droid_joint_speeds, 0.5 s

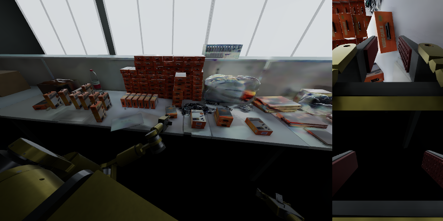R joints -102 90 -104 101 -19 -44 -158, 560 -431 -223, 74 -2 -67, -2 -100 0, 83. L joints -104 -91 137 -105 44 75 37, 672 299 59, 91 13 -40, -40 -6 -91, 30. Torso joints 54. Base. Head 25 33. Camera 50 25 587, 76 36 -55, 42 -91 -1

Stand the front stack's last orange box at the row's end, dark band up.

[0.00, 0.00, 0.00, 0.00, 0.00, 0.00, 0.00, 0.00, -0.06, -0.11, -0.02, 0.22, 0.10, 0.01, -0.12, 0.75, 0.000, 0.000, 0.000, 0.002, 0.00, 0.00]
